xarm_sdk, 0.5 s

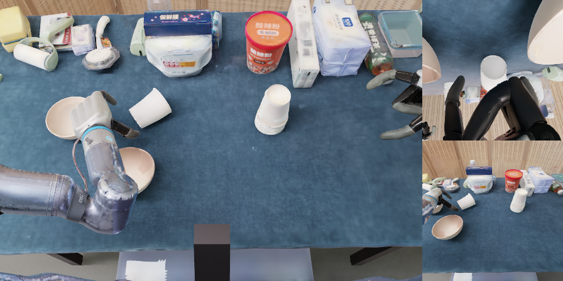R 347 -305 193, 0 97 -24, 100 0 1, 94, tips -34 65 141, -33 153 136, -35 79 81, -47 80 67, -56 85 47. L 415 206 63, 51 -58 -63, 79 60 9, 89, tips 29 70 136, 39 152 135, 33 87 75, 49 84 63, 61 85 46. Camera -1 0 701, 49 1 -87, 0 -100 -1
right.set_servo_cartesian([347.3, -304.6, 193.2, 178.4, -76.2, 91.6])
right.set_gripper_position(774)
right.move_thumb(-33.7, 65.2, 140.5)
right.move_index(-32.8, 153.1, 135.8)
right.move_middle(-34.6, 78.6, 80.8)
right.move_ring(-46.7, 80.4, 67.3)
right.move_little(-55.8, 84.9, 46.9)
left.set_servo_cartesian([415.5, 206.3, 63.0, 171.8, 50.2, 120.8])
left.set_gripper_position(720)
left.move_thumb(29.0, 70.0, 135.9)
left.move_index(39.2, 151.7, 134.9)
left.move_middle(33.0, 86.5, 75.3)
left.move_ring(49.1, 84.4, 62.9)
left.move_little(60.8, 85.1, 46.1)

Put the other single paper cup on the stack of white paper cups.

right.set_servo_cartesian([347.3, -304.7, 193.2, 178.5, -76.1, 91.4])
right.set_gripper_position(815)
right.move_thumb(-33.7, 65.4, 140.4)
right.move_index(-32.9, 152.9, 135.8)
left.set_servo_cartesian([423.9, 197.2, 52.6, 171.9, 50.2, 120.9])
left.set_gripper_position(700)
left.move_thumb(29.0, 69.8, 136.0)
left.move_index(39.1, 151.9, 134.9)
